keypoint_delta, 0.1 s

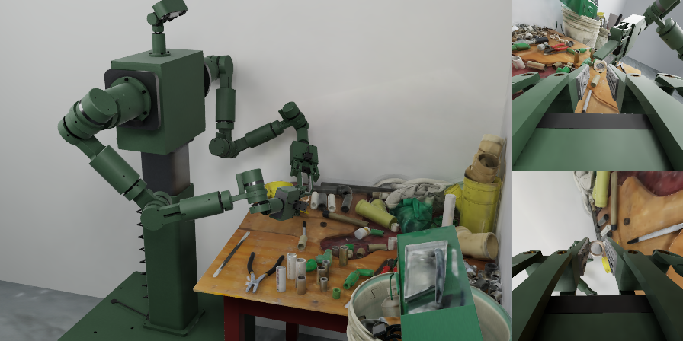R 161 735 1746, 44 27 85, -26 95 -17, 26. L 166 722 1814, -2 35 -94, -96 -28 -8, 28. Camera 871, 0 34 94, 100 0 0

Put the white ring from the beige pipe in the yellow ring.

R500500500498506499502494501 L499502494486499501511505502
